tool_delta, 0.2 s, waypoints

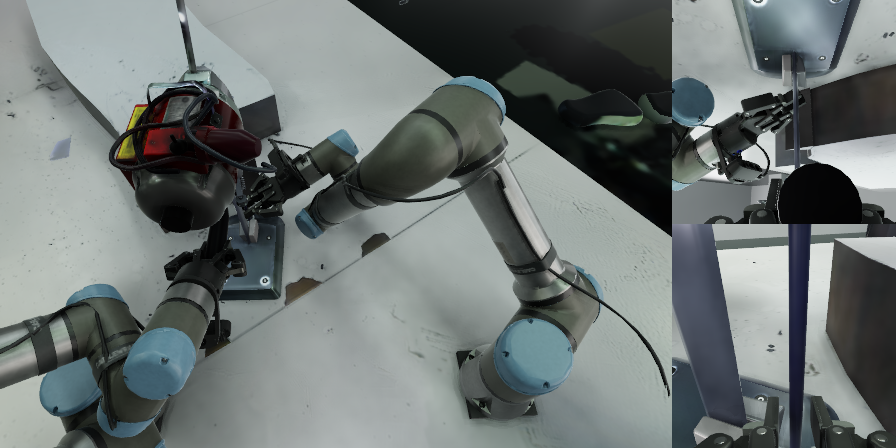R -238 854 602, -85 39 -36, -39 1 92, 24. L -231 667 383, -5 54 84, -100 0 -6, 38. Camera 925, -1 84 55, 100 1 0

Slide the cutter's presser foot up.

R499500500500500500494 L500500500500500500491
